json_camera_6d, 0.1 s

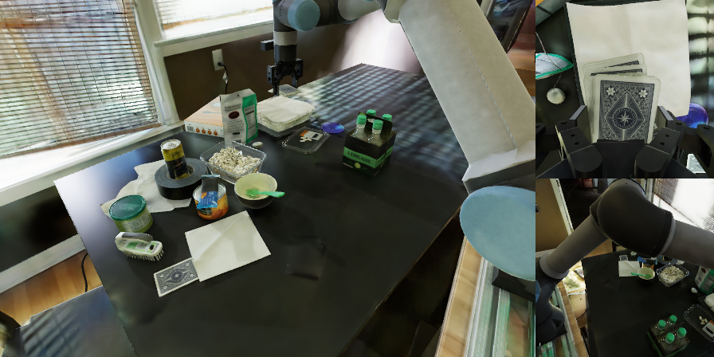R 64 -316 1008, 4 80 60, 81 -38 44, 74. Camera 526, -4 -80 -60
{"arm": {"position": [0.064, -0.316, 1.008], "rotation": [-0.583, -0.466, 0.666, 0.812, -0.379, 0.445], "gripper": 0.074}}

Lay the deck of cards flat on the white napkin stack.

{"arm": {"position": [0.061, -0.314, 1.051], "rotation": [-0.563, -0.473, 0.678, 0.825, -0.367, 0.429], "gripper": 0.034}}
